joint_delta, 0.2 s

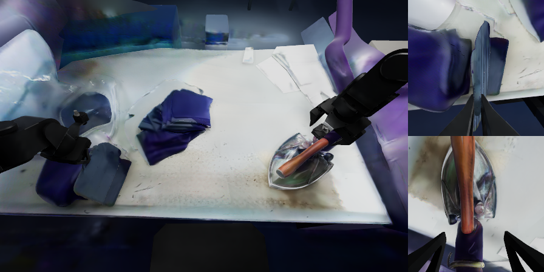R joints -80 54 107 -94 -13 63 19, 485 -317 191, 1 0 -100, 84 55 1, 74. L joints 34 -67 -69 102 77 25 -60, 428 380 133, 1 -3 -100, -15 -99 3, 8. Torso joints 20. Base. Camera 218 25 636, 50 0 -87, 0 -100 0

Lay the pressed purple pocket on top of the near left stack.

R500500500500500500500501 L494474506472515472514492 B500500500
